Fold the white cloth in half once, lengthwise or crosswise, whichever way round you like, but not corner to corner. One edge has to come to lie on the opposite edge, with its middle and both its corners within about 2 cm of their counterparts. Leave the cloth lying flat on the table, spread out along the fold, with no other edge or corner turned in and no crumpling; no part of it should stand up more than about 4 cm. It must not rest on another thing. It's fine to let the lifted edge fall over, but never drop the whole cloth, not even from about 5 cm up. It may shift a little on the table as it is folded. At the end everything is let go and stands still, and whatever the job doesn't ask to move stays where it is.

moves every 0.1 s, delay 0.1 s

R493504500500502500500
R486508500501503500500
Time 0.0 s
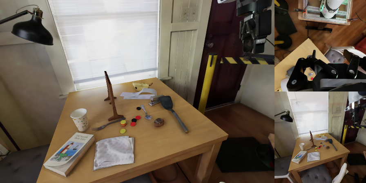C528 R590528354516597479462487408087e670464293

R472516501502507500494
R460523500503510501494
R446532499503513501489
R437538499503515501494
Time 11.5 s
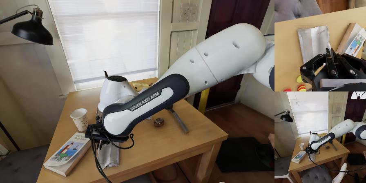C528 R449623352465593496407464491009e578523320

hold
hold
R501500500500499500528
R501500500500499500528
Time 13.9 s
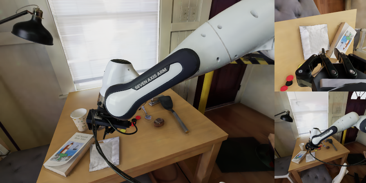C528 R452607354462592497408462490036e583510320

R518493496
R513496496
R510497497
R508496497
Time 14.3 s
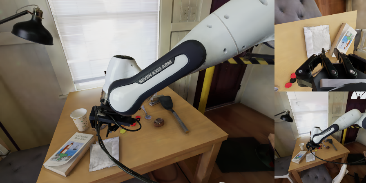C528 R456606354463593496407463491036e585506320

R507495498
R505495499
R503497499
hold
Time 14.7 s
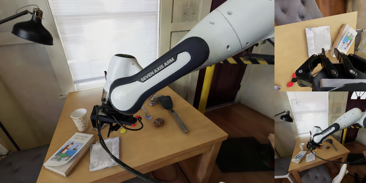C528 R457604353464593496407464491036e586504319

hold
hold
hold
hold
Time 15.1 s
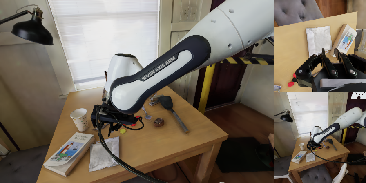C528 R458604353464593496407464491036e586504319

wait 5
R504508502501499496500
R509515503502498492500
R513524505503496488500
R514531507505495485500
R511536508506495484500
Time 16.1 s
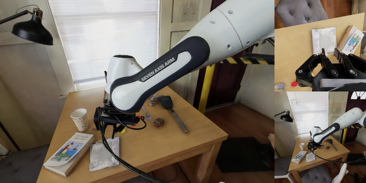C528 R463608353473596494405472489036e585505319

R509540509506495484500
R504539509506496485500
R500536509506497486500
R497531509506497488500
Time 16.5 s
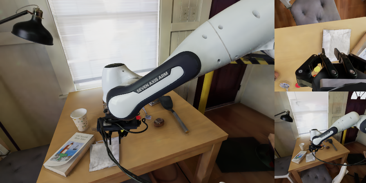C528 R468617353488599494402487483036e582511319

R494521509506499493500
R492518509506500496500
R493515509505501497500
R495514509505501497500
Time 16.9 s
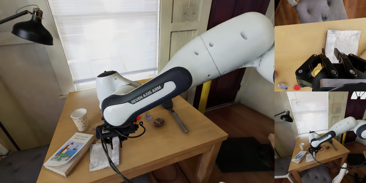C528 R469625353498600496402497478036e579520319

R496512509505502497500
R496512508505502498500
R496512507505502499500
R496511507505502499500
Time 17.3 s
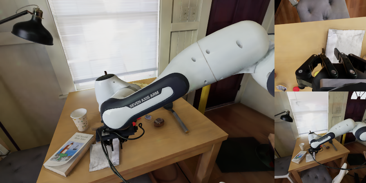C528 R469628354500600496402499478036e578524319

R496510507505502499500
R495509507505502500500
R495507507504502500500
R495505507504502500500
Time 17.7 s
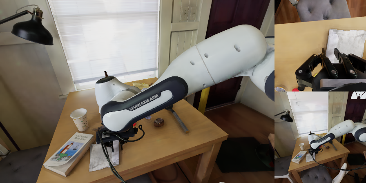C528 R469630354500600496403499478036e577525319

R495504507504502500500
R495504507504502500500
R496504507504502500500
R497504506504502500500
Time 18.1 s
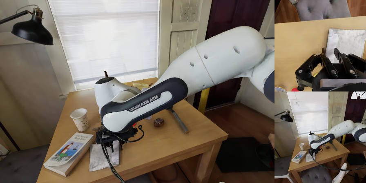C528 R469630354500600496403499477036e577526319

R497503504503502500500
R498501502
hold
hold
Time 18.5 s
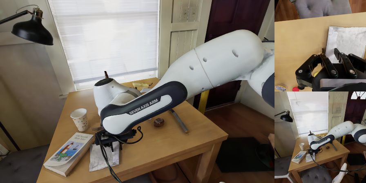C528 R468631356500600500402500479036e577528319

hold
hold
hold
hold
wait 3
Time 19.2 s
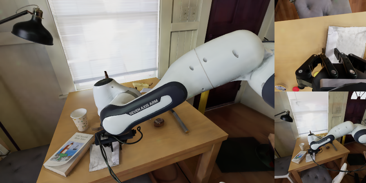C528 R468631356500600500402500480036e577528319

hold
hold
hold
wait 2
R501500499500500500464
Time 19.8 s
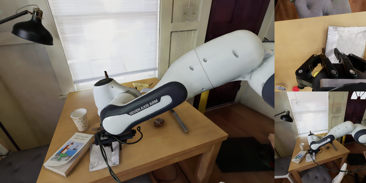C528 R468631356500600500402500480036e577528319

R501500499500500500464
R501500499500500500467
R501500499500500499477
R501500499500500499486
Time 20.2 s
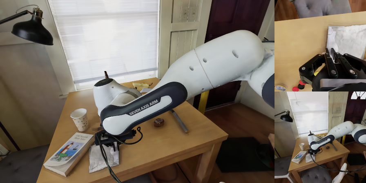C528 R468631356500600500402500480009e577528319

hold
hold
hold
hold
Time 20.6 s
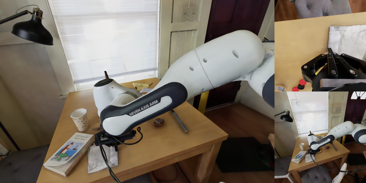C528 R468632355500600500402500479000e577528319

hold
hold
hold
hold
hold
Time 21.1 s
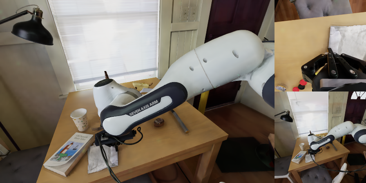C528 R468632355500600500402500479000e577528319

hold
hold
hold
hold
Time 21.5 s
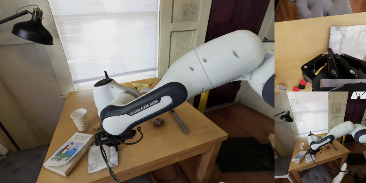C528 R468631355501600500402501480000e577528319

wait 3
R498496500499500501500
R497492500499500502500
R491492500499500503500
R488494499499500503500
